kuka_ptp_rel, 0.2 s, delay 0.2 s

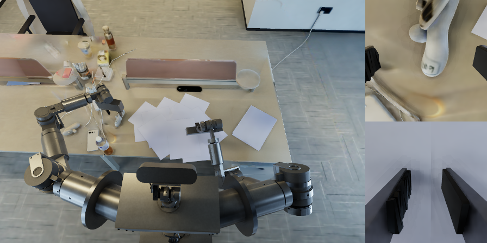R joints 124 -108 -84 -76 -28 91 3, 496 -119 27, 34 6 -94, 18 -98 0, 27. L joints 2 40 16 -85 -86 79 -44, 583 461 85, 0 0 -100, -16 -99 0, 84. Camera -166 -46 1362, 49 2 -87, 4 -100 0

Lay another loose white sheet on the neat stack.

R: GRIP(0.0)
L: GRIP(84.9)
